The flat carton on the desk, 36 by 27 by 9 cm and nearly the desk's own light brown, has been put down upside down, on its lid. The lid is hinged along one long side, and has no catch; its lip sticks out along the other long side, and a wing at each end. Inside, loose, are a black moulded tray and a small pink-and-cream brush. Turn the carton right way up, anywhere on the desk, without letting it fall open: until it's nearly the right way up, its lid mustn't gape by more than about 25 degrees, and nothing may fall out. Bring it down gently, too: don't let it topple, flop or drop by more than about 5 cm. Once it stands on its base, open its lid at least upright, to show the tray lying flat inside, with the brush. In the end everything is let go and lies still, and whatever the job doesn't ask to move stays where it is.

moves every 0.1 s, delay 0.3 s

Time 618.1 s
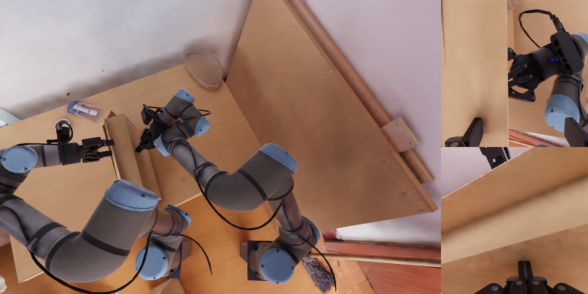C571 R416751330431544443462545581001 L404725325582546532543411518087

R513499504 L515500506
R513499504 L516500506
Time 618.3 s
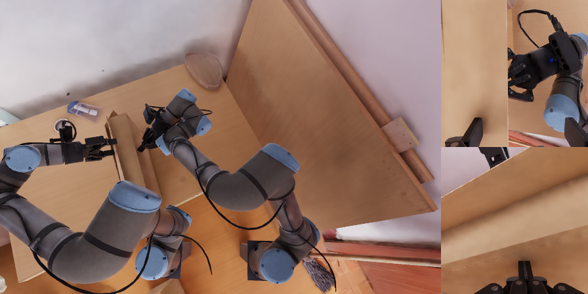C571 R418752331431544443462545581001 L407725326582546532543411518087

R513500504 L516500506
R512500505 L516500507
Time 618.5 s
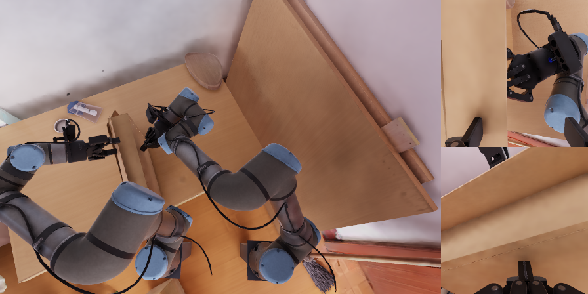C571 R420752332431544443462545581001 L409725327582546532543411518087

R511500504 L513500506
R511500504 L513500506
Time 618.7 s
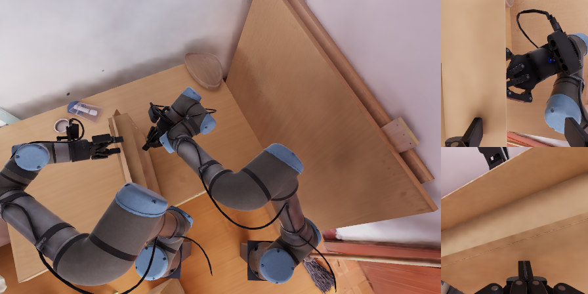C571 R423752332431544443462545581001 L412725328582546532543411518087

R512500504 L514499506
R513501505 L516499506
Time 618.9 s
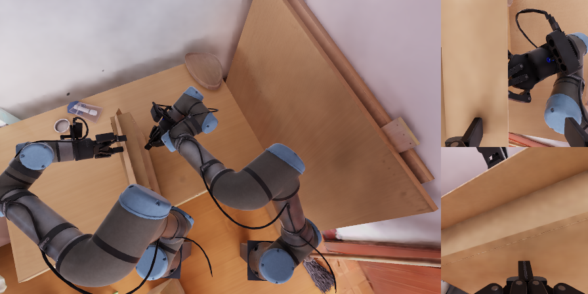C571 R425753333431544442462545581001 L415725329582546532543411518087

R513502504 L516499506
R513502504 L515499506
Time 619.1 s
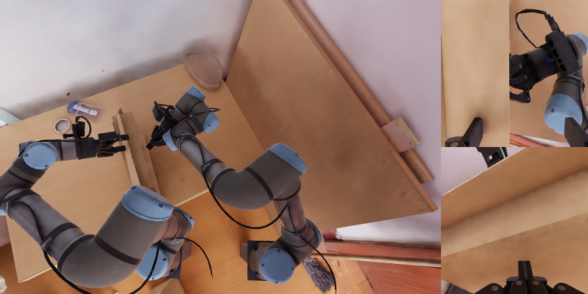C571 R427753334431544442462545581001 L417725330582546532543411518087

R513502504 L516499507
R513501505 L515499507
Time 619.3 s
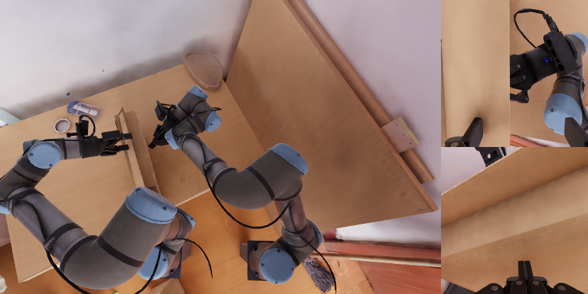C571 R429753335431544442462545581001 L420725331582546532543411518087

R511501504 L513499505
R510502504 L512500505
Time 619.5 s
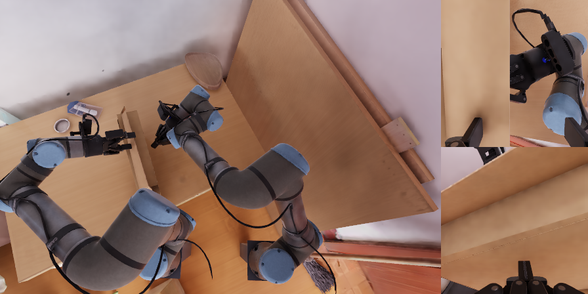C571 R431754336431544442462545581001 L423725332582547532543411518087

R510502504 L514501505
R512503504 L516502507
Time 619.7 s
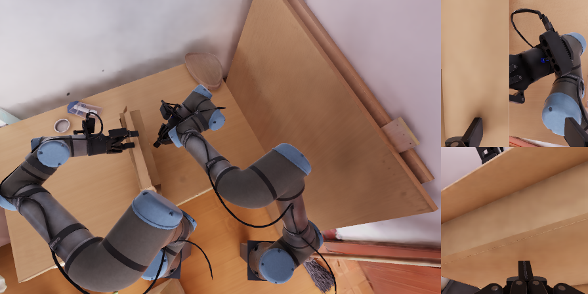C571 R433755337431544442462545581001 L426725334582547532543411518087

R512504504 L516501506
R512505504 L515501507
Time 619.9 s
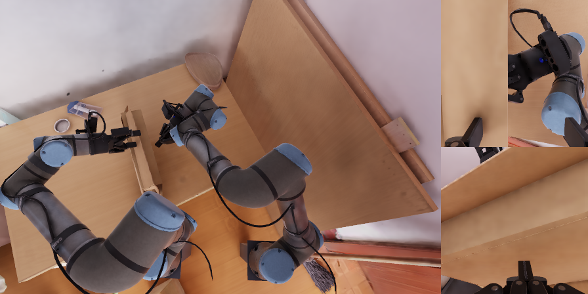C571 R435755337431544443462545581001 L428725334582547532543411518087

R512505504 L515501506
R512506504 L515502507
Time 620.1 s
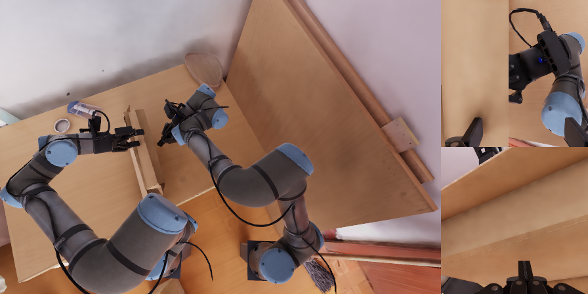C571 R437756338431544443462545581001 L431725336582547532543411518087

R510505503 L513501505
R510506503 L513502505
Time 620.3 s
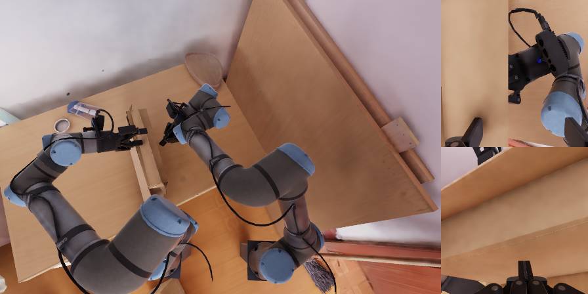C571 R439757339431544443462545581001 L433725337582547532543411518087

R510507503 L513503505
R511508504 L515504506
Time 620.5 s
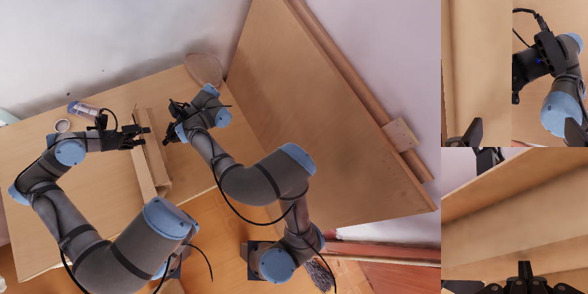C571 R441757340431544443462545581001 L436725338582547532543411518087

R511508504 L515504506
R511508504 L515503506
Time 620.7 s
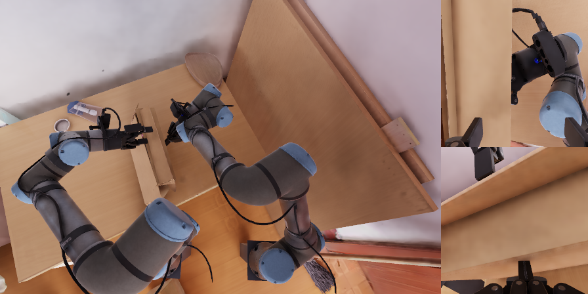C571 R443758341431544443462545581001 L438726339582547532543411518087

R511508504 L515504506
R510508504 L515503507
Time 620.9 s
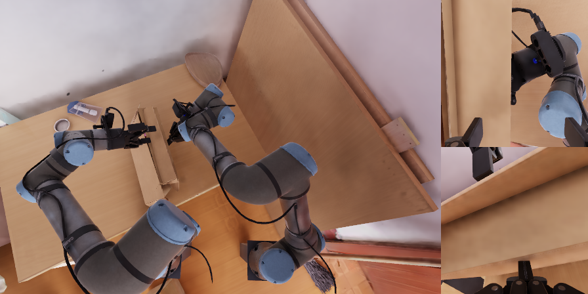C571 R445760341431544443462545581001 L441727340582547532543412518087

R509506503 L513503505
R509507503 L503498501
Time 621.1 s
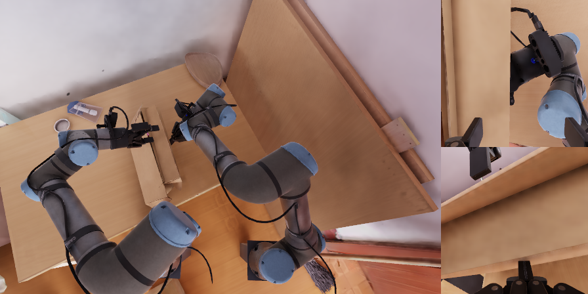C571 R447761342431544443462545581001 L443727341582547532543412518087

R510509504 L493494497
R512511505 L487491496
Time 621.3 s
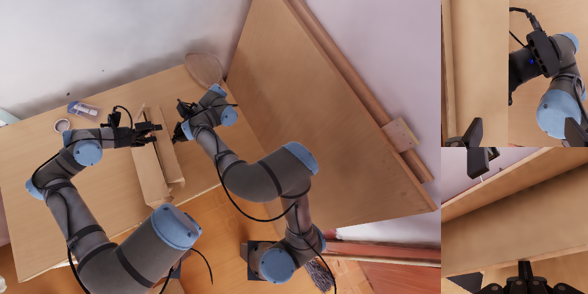C571 R449762343431544443462545581001 L446728342582547532543412518087

R512511505 L487491496
R511510504 L487491496
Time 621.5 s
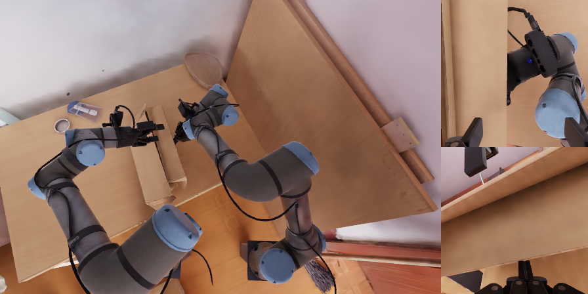C571 R450764343431544443462545581001 L447728342582546532543411518087

R511511504 L487491495500499501500
R510511504 L487491496500499502500
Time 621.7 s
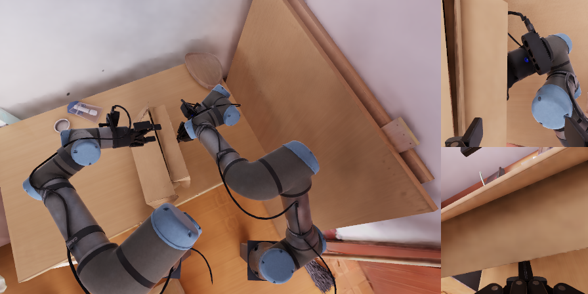C571 R453766344431544443462545581001 L444726341582547532543411518087

R511512504 L487491495499500503500
R510512504 L486490496499500503500
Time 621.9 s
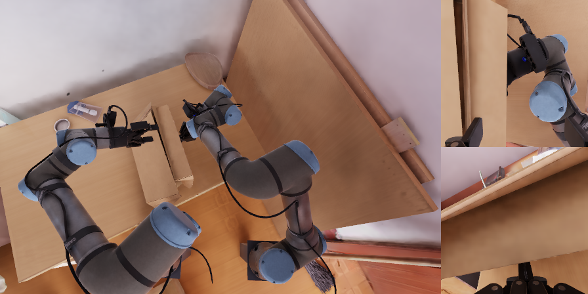C571 R455767345431544443462545581001 L442724340582547532543412518087

R510511504 L487491495499500503500
R509512504 L487492497499500504500
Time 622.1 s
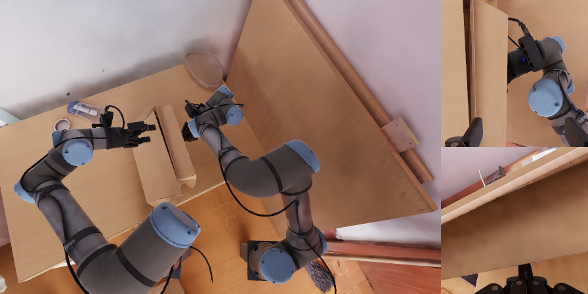C571 R456770346431544443462545581001 L440723339581548533544412518087

R509512503 L486491498498500505500
R509513503 L485491499498500506500
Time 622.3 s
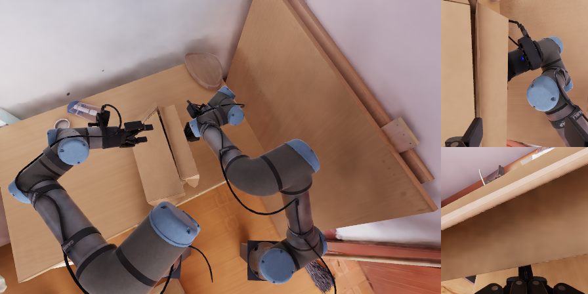C571 R458772347431544443462545581001 L438721338581549532546413519087

R509513503 L485491498498500506500
R509513503 L486491498498500506500
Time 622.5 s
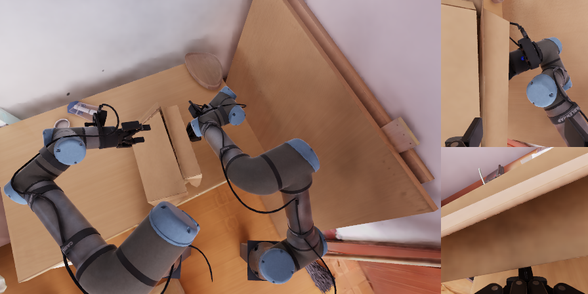C571 R460774347431544443462545581001 L435720338579552532548414520087

R508514503 L486491498498500506500
R507513503 L485491499498500507500
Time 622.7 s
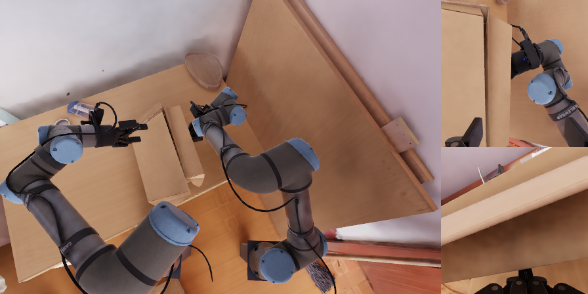C571 R462776348431544443462545581001 L433718337578555531551416521087

R507514503 L485491499498500507500
R507513503 L485491499498500507500
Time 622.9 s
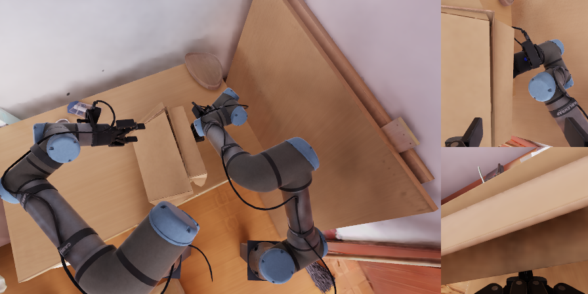C571 R463779348431544443462545581001 L430717337576558530554419522087

R507514503 L486491499498500506500
R506514503 L485491499498500506500
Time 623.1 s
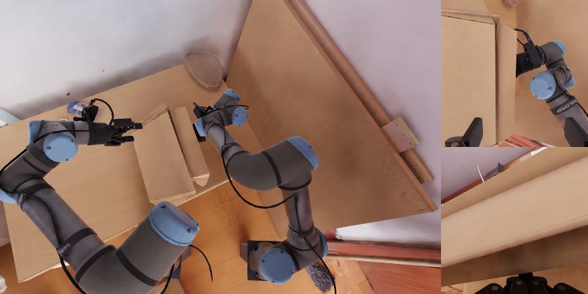C571 R465781349431544443462545581001 L428715337573562529557421523087

R505514503 L485491499498500506500
R505514503 L485492499498500506500
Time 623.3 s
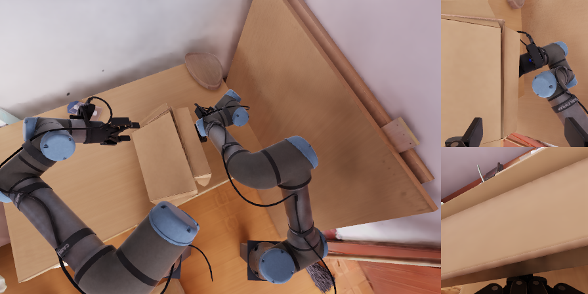C571 R466784349431544443462545581001 L425714336571565528560424524087

R505514503 L485491499498500506500
R505514503 L485491499497500506500
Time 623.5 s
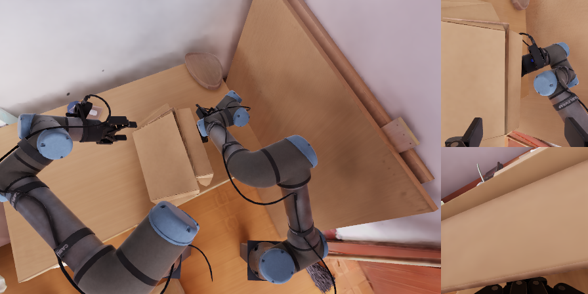C571 R467786350431544443462545581001 L423712336568568527563427525087

R504514502 L485491499497500506500
R504515502 L485492499497500506500
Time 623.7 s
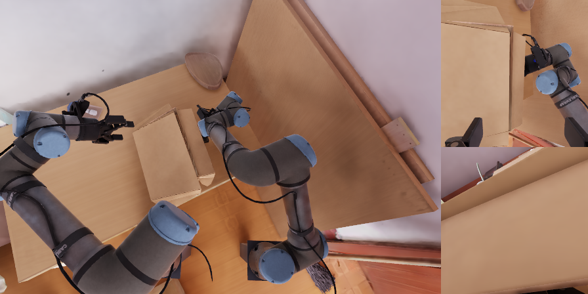C571 R468789350431544443462545581001 L420711336566571526566429526087

R504515502 L485492499498500506500
R504515502 L485492499498500506500
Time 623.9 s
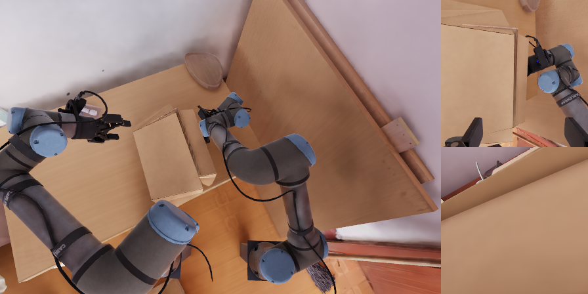C571 R469791351431544443462545581001 L418709335563574525568432527087

R503514502 L485492499498500506500
R503515501 L485492499498500506500
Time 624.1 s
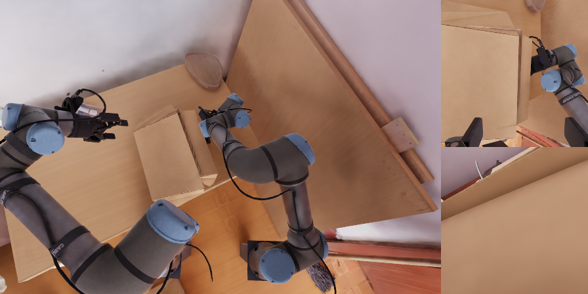C571 R470794351431544443462545581001 L415707335560576524571435529087

R502515501 L485492499498500506500
R502515501 L485491499498500506500
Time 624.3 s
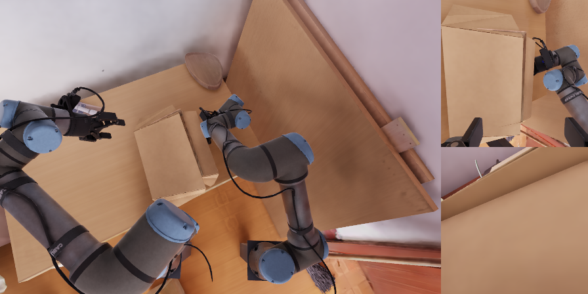C571 R470797351431544443462545581001 L413706335557579523573439529087

R502515501 L485491499497500506500
R502515501 L485491499498500506500
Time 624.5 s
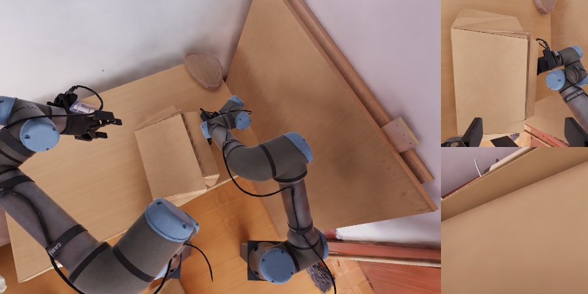C571 R471800352431544443462545581001 L410704334554581522575442530087

R505510503501501501500 L486492499498500506500
R508504504503502502500 L487493499498500505500
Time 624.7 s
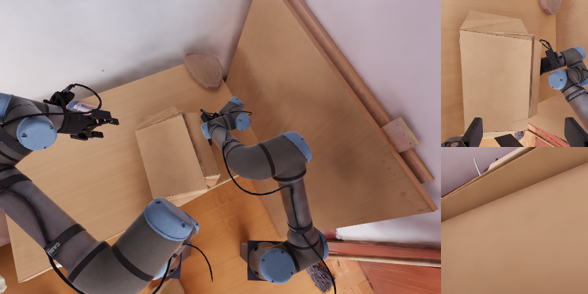C571 R471802352431544443462545581001 L407703334551584520578445531087

R511500505504502502500 L488493500498500505500
R510499503504502502500 L490494500498500504500
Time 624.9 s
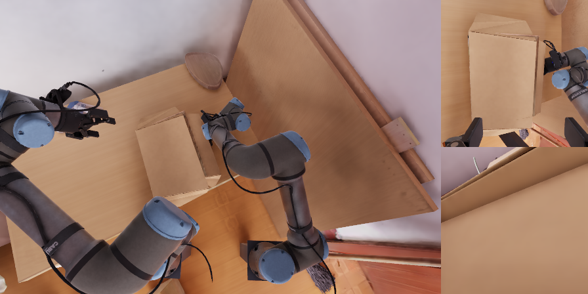C571 R472805352431544443462545581001 L405701334548586519580449532087

R507497503503502502500 L493496500499500503500
R506497503502502502500 L493497500499500503500
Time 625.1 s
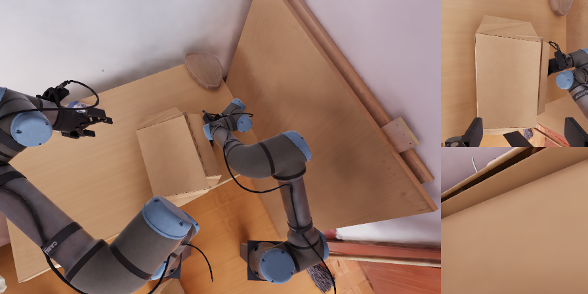C571 R473806353430544444462543582001 L403700333545588518581452533087

R506497504502502501500 L493497500
R507498504503501501500 L492496500499500503500
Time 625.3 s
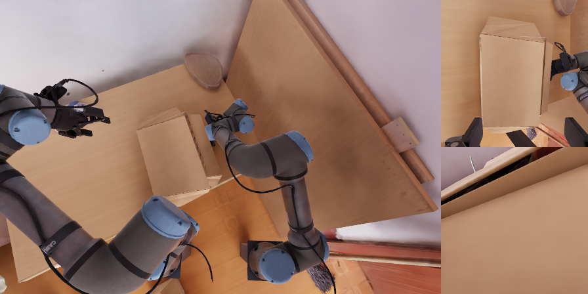C571 R475806353429545446463541583001 L401699333543589517582454533087

R507498503503501501500 L493496500
R506498502503501502500 L494497500499500503500
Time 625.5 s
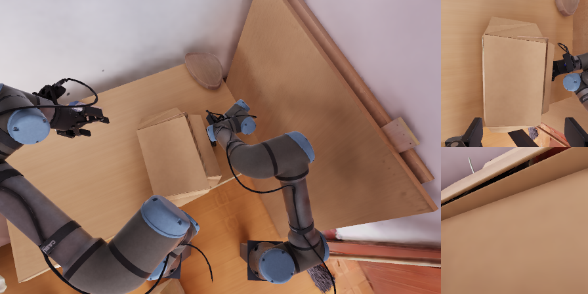C571 R476806354427544447463540584001 L400698333541590517583455533087

R505498502502502502500 L495497500
R504498502502501501500 L495498500499500502500
